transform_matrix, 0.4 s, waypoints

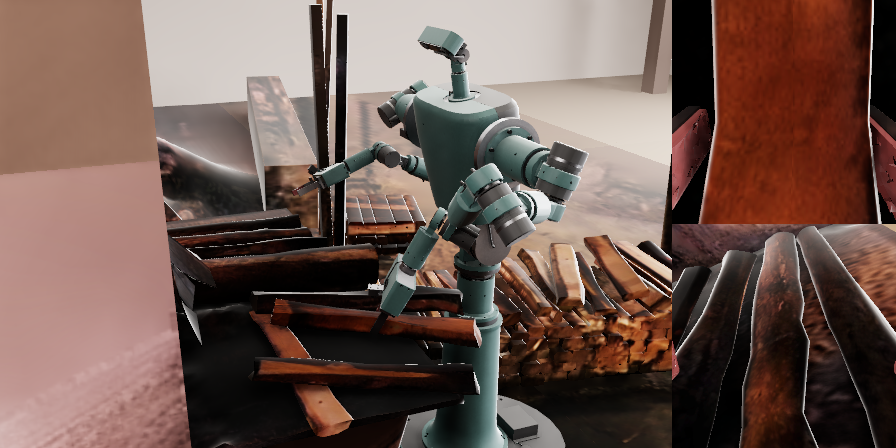R 314 -416 126, 93 0 -37, -11 -95 -29, 86. L 346 254 25, 39 -20 -90, -45 -90 1, 56. Camera 961 1676 823, -32 -88 -34, -94 34 0
right matrix: 0.357 -0.113 0.927 0.314 -0.313 -0.950 0.005 -0.416 0.880 -0.292 -0.374 0.126; gripper: 0.086
left matrix: 0.805 -0.445 0.393 0.346 -0.396 -0.895 -0.203 0.254 0.442 0.008 -0.897 0.025; gripper: 0.056

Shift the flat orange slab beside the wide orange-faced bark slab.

right matrix: 0.357 -0.114 0.927 0.315 -0.314 -0.949 0.004 -0.416 0.880 -0.293 -0.375 0.126
left matrix: 0.819 -0.414 0.397 0.346 -0.369 -0.910 -0.188 0.257 0.439 0.008 -0.898 0.041; gripper: 0.013
